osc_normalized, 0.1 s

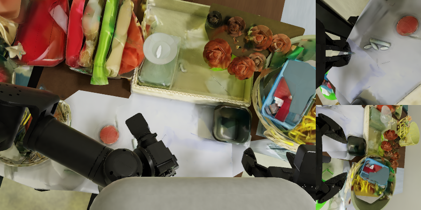R 272 -221 182, 57 10 -81, 16 -99 -1, 92. L 142 18 59, -12 -13 -98, 72 -70 0, 6. Camera 161 43 955, 19 5 -98, 27 -96 0

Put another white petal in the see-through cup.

[0.000, 0.000, 0.000, 0.000, 0.000, 0.000, -1.00, 0.049, 0.025, 0.028, 0.001, -0.005, -0.004, 1.00]
